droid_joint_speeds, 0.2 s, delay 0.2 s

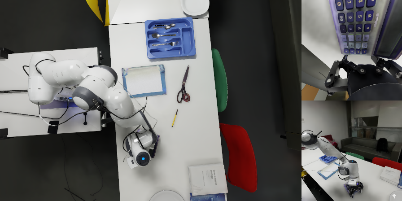R joints -3 58 -44 -103 44 145 43, 428 -491 4, -11 -22 -97, 94 -35 -3, 87. Camera 511 -181 1136, 1 6 -100, 100 -5 1

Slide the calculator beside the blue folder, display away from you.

[0.21, -0.10, 0.02, -0.20, 0.00, 0.13, -0.03, 0.00]
